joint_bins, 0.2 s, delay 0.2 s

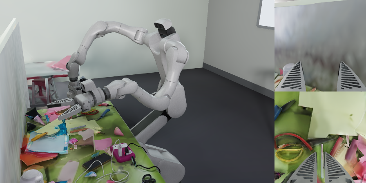R joints 43 -28 -154 -86 52 -16 41, 384 -252 19, 0 0 -100, 99 13 0, 22. L joints 55 2 -14 -116 -3 48 -1, 608 391 329, 98 19 -11, 20 -98 8, 119. Base. Camera 741 1530 821, -40 -85 -34, -91 42 0

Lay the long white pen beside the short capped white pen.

128 128 128 128 128 128 127 47 128 128 128 128 128 128 128 252 128 128 128
